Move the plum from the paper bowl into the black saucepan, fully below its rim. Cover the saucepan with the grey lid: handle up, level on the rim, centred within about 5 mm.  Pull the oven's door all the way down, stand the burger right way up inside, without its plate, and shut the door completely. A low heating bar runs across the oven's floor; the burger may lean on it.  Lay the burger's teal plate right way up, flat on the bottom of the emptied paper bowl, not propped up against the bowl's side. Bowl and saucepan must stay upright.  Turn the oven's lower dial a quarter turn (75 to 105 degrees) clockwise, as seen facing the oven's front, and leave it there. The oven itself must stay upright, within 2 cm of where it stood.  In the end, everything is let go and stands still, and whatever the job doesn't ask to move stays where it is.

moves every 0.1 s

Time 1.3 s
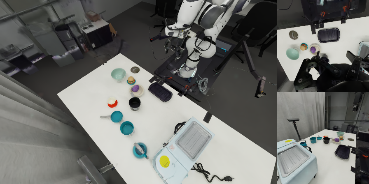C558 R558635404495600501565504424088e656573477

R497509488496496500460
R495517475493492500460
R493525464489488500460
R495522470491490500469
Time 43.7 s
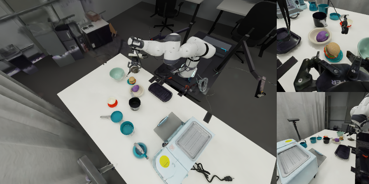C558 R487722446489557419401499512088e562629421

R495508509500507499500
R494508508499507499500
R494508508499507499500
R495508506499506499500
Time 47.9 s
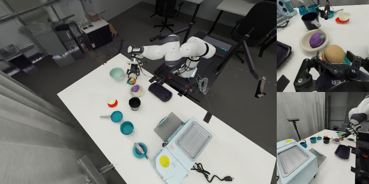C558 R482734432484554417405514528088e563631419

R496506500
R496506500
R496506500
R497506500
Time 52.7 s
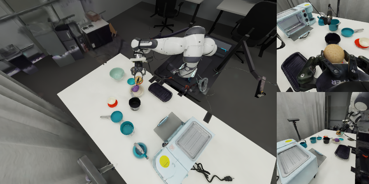C558 R501699402501555416401512507065e588607401

R522482472498492502490
R521485473498492503490
R521487472498491503490
R524488466498489504490
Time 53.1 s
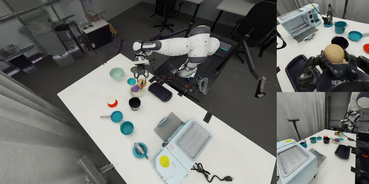C558 R508698393507554416401512500065e595605397

R519488472499491504490
R520488470499490504490
R521488469499490505490
R523488465499489505490
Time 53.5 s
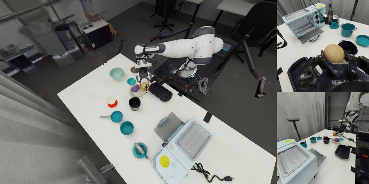C558 R515697383514553417401512491065e600604395

R518489473499491505490
R518489471499491505490
R519490470499491505490
R521490466499490505490
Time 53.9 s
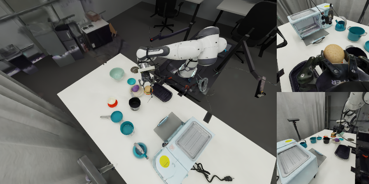C558 R521697374519553418402511484065e605604392

R515490473499492505490
R516490470499491505490
R517490468498491506490
R520489464498490506490
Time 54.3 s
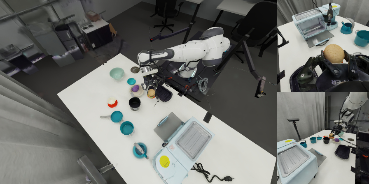C558 R528697365526553419403510476065e611603390

R514490471498492505490
R515490468498492505490
R515491466498492505490
R517490461498491505490
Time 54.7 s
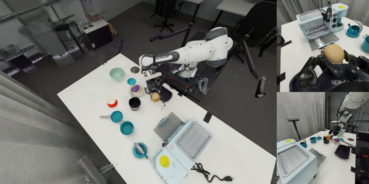C558 R536697356531554422406509468065e617603389

R512490467497492505490
R512491463497492505490
R513491461497491505490
R515491456497490505490
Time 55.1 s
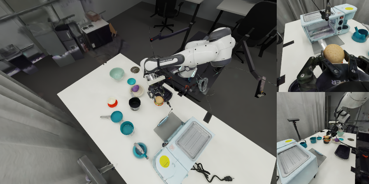C558 R544697347538554425409508460065e622603388

R510491463497492505490
R510495461497492505490
R511499460497492505490
R514503456497491504490
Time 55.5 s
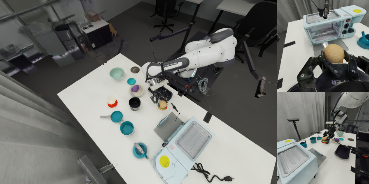C558 R550698337543554427412506453065e625603387

R509502464497492504490
R509508464498492505490
R508514465498492505490e502517489
R509521462498492505490
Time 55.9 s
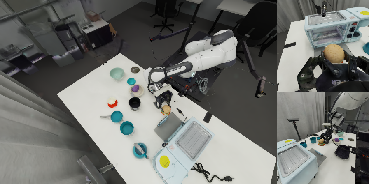C558 R557701328548552429415506447065e627605386

R505519469499493505490
R506524469499492506490
R506527467499492506490
R507528465499491506490
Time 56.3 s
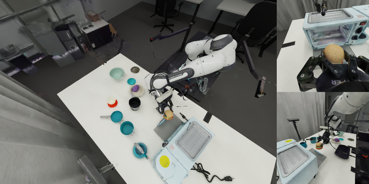C558 R562707321551553432418505442065e628609383

R504524469499492506490
R502522472499493505490
R500519475498494505490
R498516477498494505490
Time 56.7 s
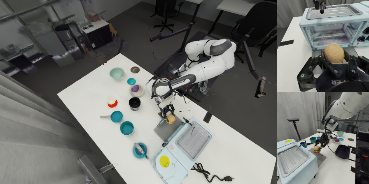C558 R566713315554554435421504439065e629614381

R497514479498494504490
R496512480498495504490
R494510482497496504490
R493509484497496504490
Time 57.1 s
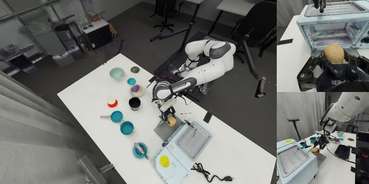C558 R569717311555554437423503436065e629617379

R493508485497496504490
R494507485498496503490
R494507485498497503490
R493506486498497503490
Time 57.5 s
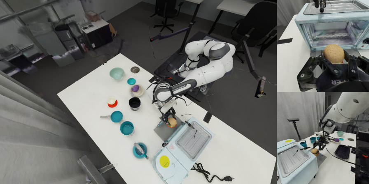C558 R570719309556555438425503434065e629618379

R492504488498498503490
R491503489498498503490
R490501490497498503490
R490501491497498503490
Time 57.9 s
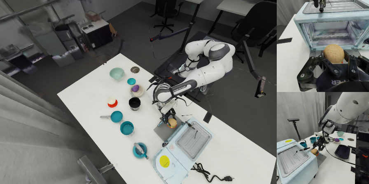C558 R570720309556555438425502434065e629619378

R490501491497499503490
R492501493498499502490
R495502495
R498501497
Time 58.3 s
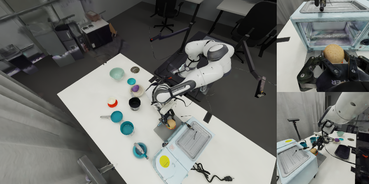C558 R568720307556554437426500433065e628620378

hold
hold
hold
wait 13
R510500489
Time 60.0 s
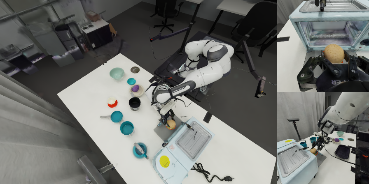C558 R568720306556554438426500433065e628621378

R520500478
R528501467
R524502473
R524501470
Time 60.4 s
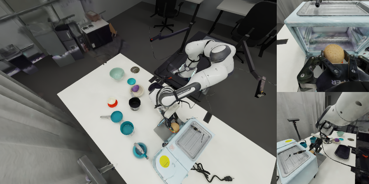C558 R574721300556555438426498432065e632621378

R522500469
R520499467
R517499470
R514503474
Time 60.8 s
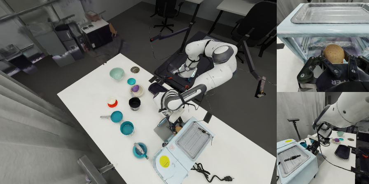C558 R582721292556555438426498433065e636621378

R510507479
R506510483
R504511485
R502511487
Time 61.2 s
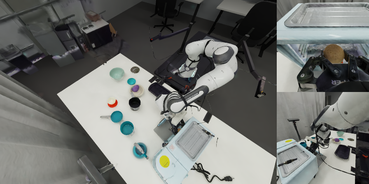C558 R585723288556554437426498433065e638622378

R501511488
R501511488
R501512488
R501512488
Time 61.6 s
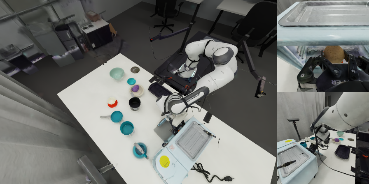C558 R587725287556554437426498433065e638623377

R499510490
R498508491
R497506493
R496505493
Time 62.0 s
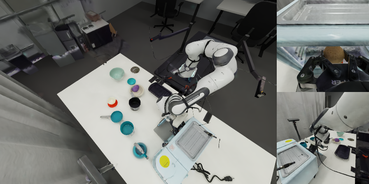C558 R588726286556554437426498433065e638624377

R496505494
R496505494
R496505495
R497504496
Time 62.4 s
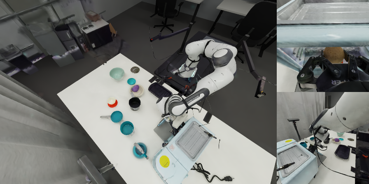C558 R587726285556555437426499433065e638625377

R498502498
hold
hold
hold
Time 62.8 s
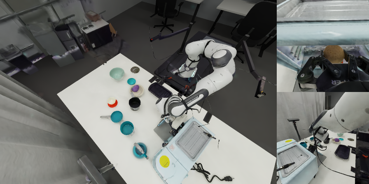C558 R586727284556555438426500433065e637626376

hold
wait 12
R501499501500500500523
R501499501500500500523
R501499501500500500523
